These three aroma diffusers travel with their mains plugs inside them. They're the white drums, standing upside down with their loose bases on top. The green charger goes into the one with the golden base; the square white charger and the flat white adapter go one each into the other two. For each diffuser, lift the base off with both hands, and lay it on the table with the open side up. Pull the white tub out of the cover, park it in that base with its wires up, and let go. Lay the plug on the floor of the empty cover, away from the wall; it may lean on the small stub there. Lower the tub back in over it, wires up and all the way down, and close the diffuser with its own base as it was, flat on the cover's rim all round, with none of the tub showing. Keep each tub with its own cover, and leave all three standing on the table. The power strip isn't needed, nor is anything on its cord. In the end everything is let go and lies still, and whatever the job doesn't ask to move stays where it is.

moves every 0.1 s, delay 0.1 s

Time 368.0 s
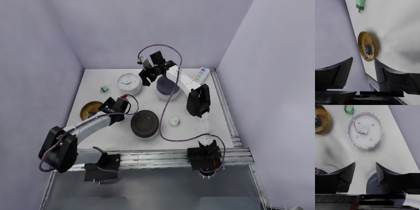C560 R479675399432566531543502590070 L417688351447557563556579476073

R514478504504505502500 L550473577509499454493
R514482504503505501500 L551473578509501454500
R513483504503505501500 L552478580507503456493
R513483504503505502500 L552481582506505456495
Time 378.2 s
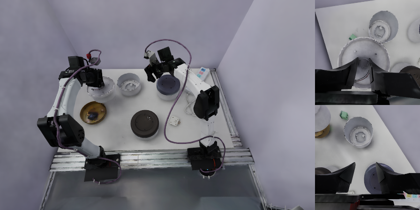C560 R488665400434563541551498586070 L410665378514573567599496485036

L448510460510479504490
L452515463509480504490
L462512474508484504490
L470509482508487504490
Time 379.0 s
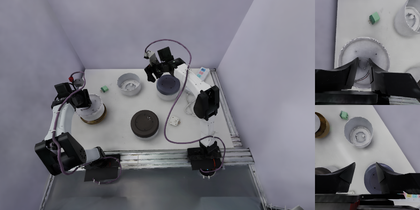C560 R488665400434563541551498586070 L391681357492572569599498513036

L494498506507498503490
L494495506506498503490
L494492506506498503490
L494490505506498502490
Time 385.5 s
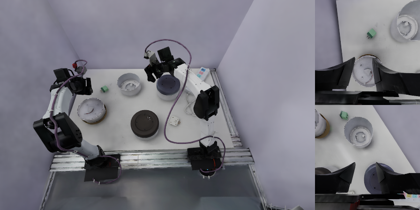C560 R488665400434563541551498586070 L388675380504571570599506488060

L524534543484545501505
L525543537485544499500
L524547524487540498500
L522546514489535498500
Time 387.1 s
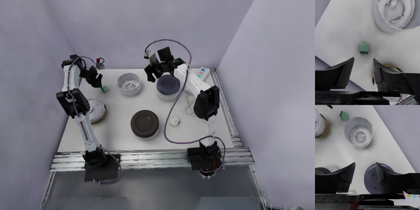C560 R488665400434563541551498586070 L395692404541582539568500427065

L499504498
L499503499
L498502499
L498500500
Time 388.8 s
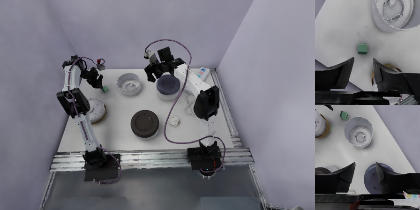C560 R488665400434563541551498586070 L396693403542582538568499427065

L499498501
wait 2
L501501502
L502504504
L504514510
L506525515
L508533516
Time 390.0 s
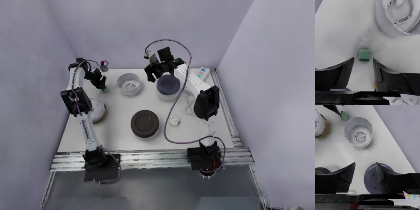C560 R488665400434563541551498586070 L398702408543582539567500426065

L500526502
L500523501
L500520500
L500517500
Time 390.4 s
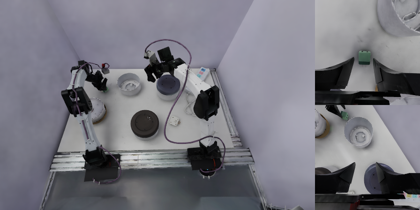C560 R488665400434563541551498586070 L398707409543581539568500426065

L501514499
L501512499
L501511498
L501510498497499500500
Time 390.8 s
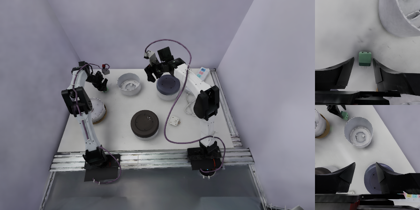C560 R488665400434563541551498586070 L398708409542581540568501426065

L501510497497499500500
L501510497497499500500
L501509497497499500500
L501508497
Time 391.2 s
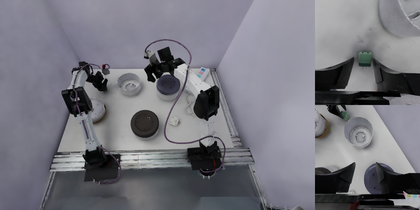C560 R488665400434563541551498586070 L398709409542581540568500427065

L501505498
L501503499
hold
hold
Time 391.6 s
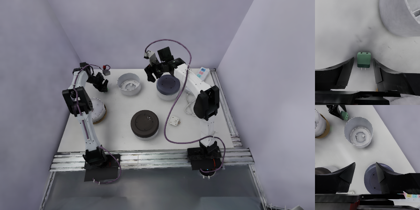C560 R488665400434563541551498586070 L398711409542582538568499427065

hold
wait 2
L499499500500500500460
L499499500500500500460
L499499500500500500460
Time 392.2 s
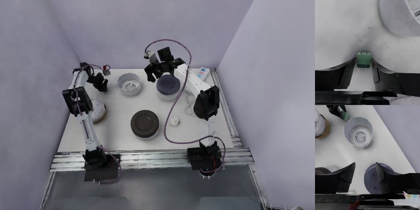C560 R488665400434563541551498586070 L398711409542582538568499427048

L499498501501500500460
L499499501501500500460
L499499500500500500460
L500494500502500500490
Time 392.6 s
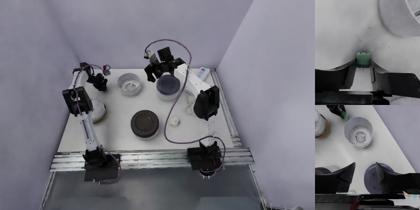C560 R488665400434563541551498586070 L398711409542582538568499427041

L500489501
L500476501506500501490
L500463501509500502490
L502448502512499503490
L504434506514499504490
L515418513516497505490
L528411517517495506490
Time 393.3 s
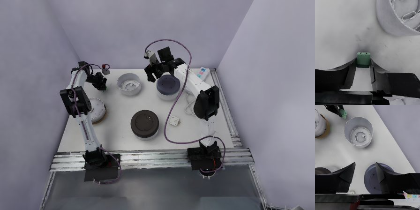C560 R488665400434563541551498586070 L399705407540581542569503428041

L554416517514494505490
L572422517512493503490
L587440514508492501490
L592457510505491499490
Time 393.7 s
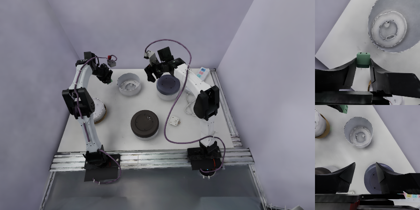C560 R488665400434563541551498586070 L416687412536580548570511429041

L579475505502490498490
L565484504501489497490
L539488507502490497490
L519491510503491498490
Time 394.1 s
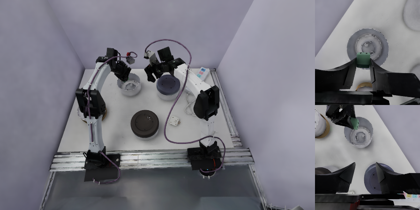C560 R488665400434563541551498586070 L445683411536581547571509430041

L503494511504492499490
L497494511504494500490
L497491510505496500490
L497491509505497500490
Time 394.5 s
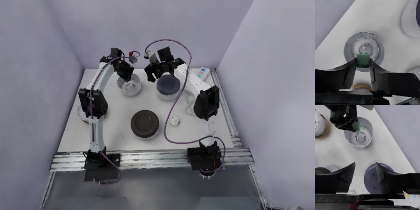C560 R488665400434563541551498586070 L448684412534581548575507434041

L498491509505498500490
L499491509505498500490
L499492508504499499490
L499493506504499499490
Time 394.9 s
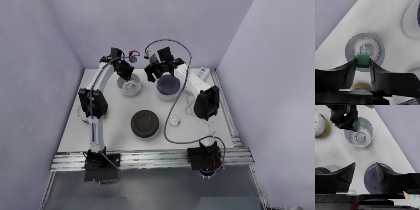C560 R488665400434563541551498586070 L448683413533580550576509436041

L500494504
L500495502
L500496499
L500497498
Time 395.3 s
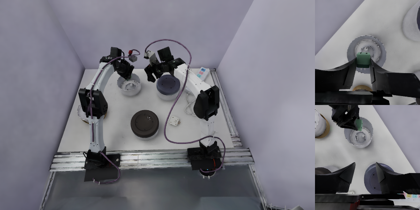C560 R488665400434563541551498586070 L448682415533578552576510436041

L500498497
L499498497
L499498497
L500497497
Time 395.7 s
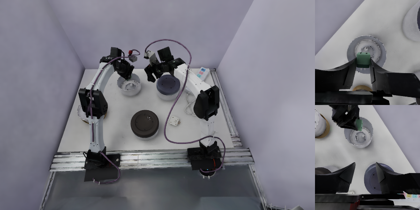C560 R488665400434563541551498586070 L448683415533579552576510436041

L500496498
L500495499
L500494499
L500495500
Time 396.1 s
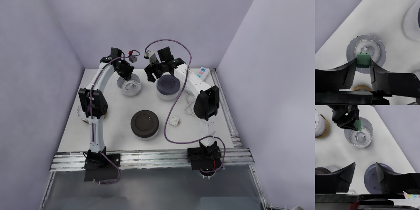C560 R488665400434563541551498586070 L448683414533579552576510436041

L500496500
hold
hold
hold
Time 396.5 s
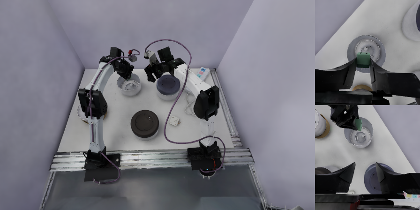C560 R488665400434563541551498586070 L448682414533578552576510436041

L500504500499500501490
L500508500498500501490
L500520501495500501490
L500531502493500502490
L500544502489500503490
L500560501485500503490
L499570498481500504490
L498573494479500505490
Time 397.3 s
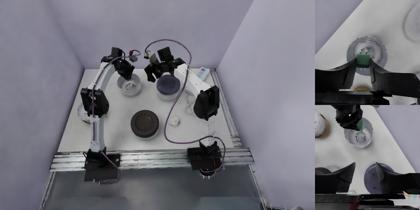C560 R488665400434563541551498586070 L448687416533580550576508436041

L498561492483500504490
L498551490487500503490
L498539488490501503490
L498532492493501502490
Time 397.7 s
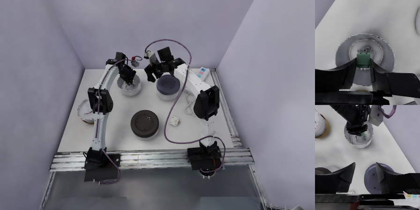C560 R488665400434563541551498586070 L448700416531586540576502435041

L499526495494501502490
L499526495495500502490
L499524496495500502490
L499524496495501502490
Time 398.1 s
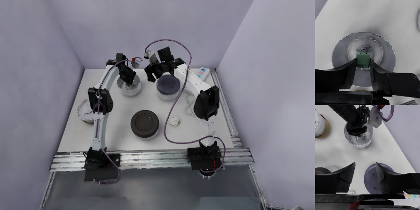C560 R488665400434563541551498586070 L448701415531587538576501435041

L499522497496501502514
L499522497496501501511
L499521497496500501511
L499519497496500501500
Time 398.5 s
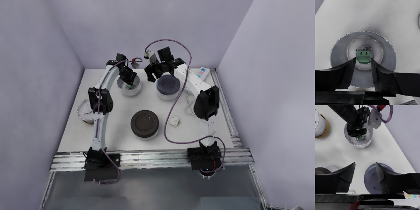C560 R488665400434563541551498586070 L448702415531587538576501435052

L499515497497500501500
L500509498
hold
L500496501
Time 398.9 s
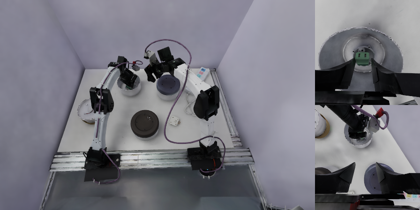C560 R488665400434563541551498586070 L447708414530589534576499436052

L500496502
L500496501
L501495500
L500495500
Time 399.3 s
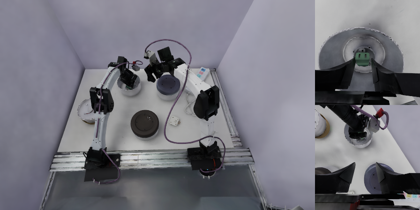C560 R488665400434563541551498586070 L447708414530589534576499436052

L500495500
L500495500
L500495501
L500495501
L500495501
L500495501
L500495501
L500495501
L500495501
L500495501
L500495501
L500496500
L500496500
L500496500
L500497500
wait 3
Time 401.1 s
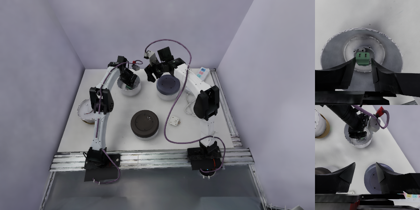C560 R488665400434563541551498586070 L447707414530589535576500436052

hold
L500494500501500500500
L501488500503501500500
L500469500507500499500
L500454499511500498500
L500443501514500497500
L501438505517500496500
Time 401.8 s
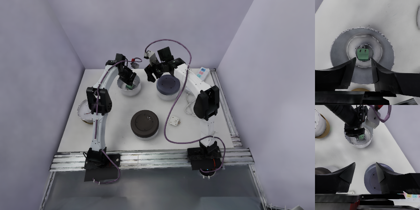C560 R488665400434563541551498586070 L447698413531587540576502436052

L499443505516500496500
L497453501514499496500
L485467489508496497500
L472476480504492496500
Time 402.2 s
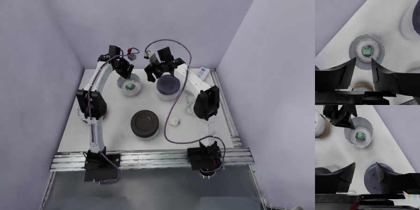C560 R488665400434563541551498586070 L447676412533577554577512437052

L453485465501486495500
L439489456501480494500
L431496447502475493500
L430498447504472492500
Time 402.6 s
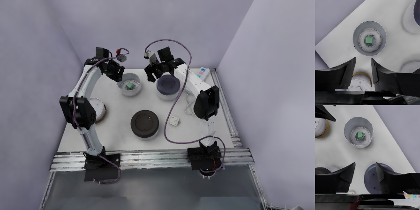C560 R488665400434563541551498586070 L432670397527577558584510447052

L430505448507470493500
L430511450508468493500
L432524450508466493500
L433530452507465493500
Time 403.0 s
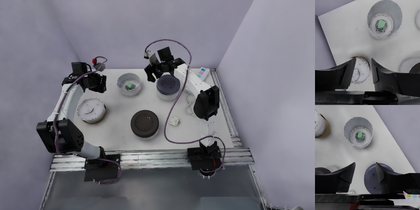C560 R488665400434563541551498586070 L411669374512572568596508475052

L443535460506468493500
L452535468504472493500
L468528483503480495500
L480522493502487496500
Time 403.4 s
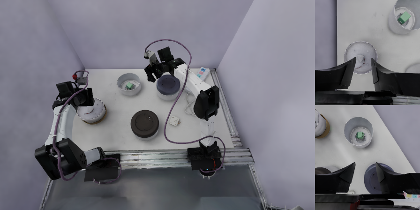C560 R488665400434563541551498586070 L394677357493569572600503506052

L489514503502493497500
L493511506502496497500
L495510506501497498500
L497511505500497497500
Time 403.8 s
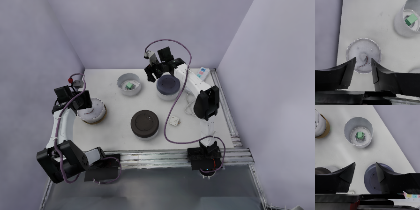C560 R488665400434563541551498586070 L391678355489567573599502513052

L498512504499498497500
L498512504499498497500
L498512503499498498500
L499510502
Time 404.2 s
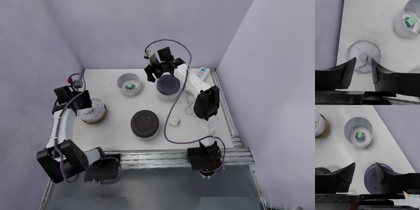C560 R488665400434563541551498586070 L390679356488567574599502514052

L499507501
L499502501
hold
hold
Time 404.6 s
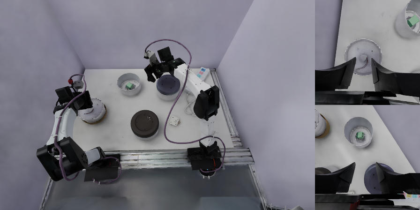C560 R488665400434563541551498586070 L390681356489567573599500515052

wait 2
L499503501
L499507502499501500500
L497516504499503500500
L495525506500504500500
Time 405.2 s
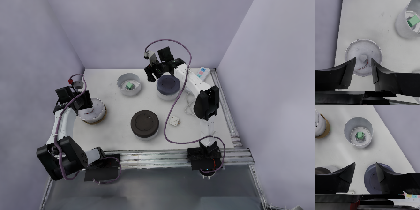C560 R488665400434563541551498586070 L390682357489568573599500516052

L496528506500505500500
L499524507501506501500
L501515508503506501500
L502509508504505502500
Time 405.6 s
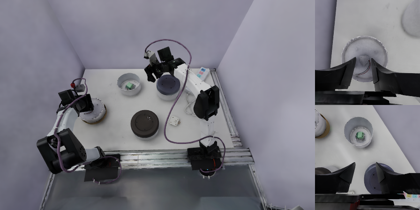C560 R488665400434563541551498586070 L388692357490570570599499516052

L502506506504505502500
L503505505503504501500
L503503504502504501500
L503502503502504501500
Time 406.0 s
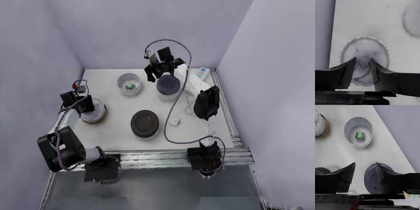C560 R488665400434563541551498586070 L388694358489569572599500515052

L504501502501504501500
L504501502501504500500
L504500502501504500500
L504500502501504500500
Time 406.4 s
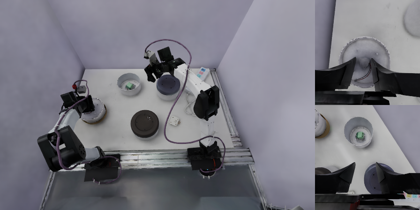C560 R488665400434563541551498586070 L388695358489568572599500515052

L504499501501504500500
L504500501500504500500
L503500500
hold
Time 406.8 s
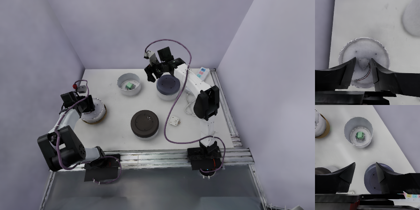C560 R488665400434563541551498586070 L388695359491568573599500512052

hold
hold
hold
hold
